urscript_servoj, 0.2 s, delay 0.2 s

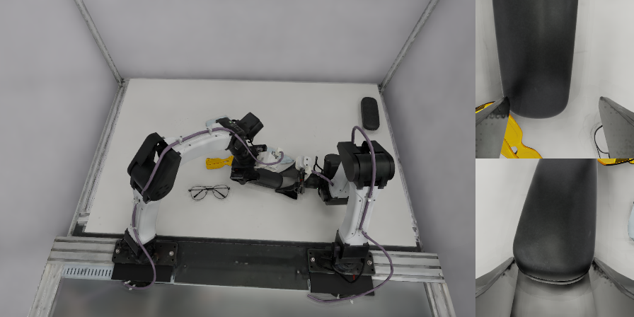R joints 5 119 23 67 -78 -28, 264 -123 17, 12 99 -12, 99 -12 0, 60. L joints -44 116 88 -47 22 55, 277 -8 56, -12 -41 -91, -98 21 3, 77. Camera -182 -12 960, 49 4 -87, 5 -100 -2
servoj([0.0860, 2.0792, 0.3997, 1.1626, -1.3532, -0.4973]) # right
rq_move(87) # right
servoj([-0.7670, 2.0332, 1.5305, -0.8154, 0.3896, 0.9519]) # left
rq_move(39) # left

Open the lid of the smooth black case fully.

rq_move(102) # right
servoj([-0.7775, 2.0293, 1.5801, -0.7703, 0.4503, 0.9630]) # left
rq_move(38) # left
